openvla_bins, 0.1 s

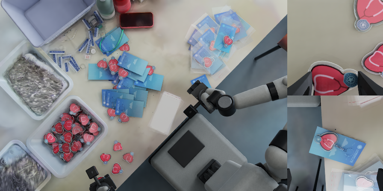R 250 9 1362, 1 7 100, -71 -70 5, 89. L -188 386 1443, -15 -16 98, 86 -51 5, 48. Camera 1536, 0 -7 -100

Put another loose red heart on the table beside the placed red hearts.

128 128 128 128 128 128 255 128 128 135 128 127 129 105
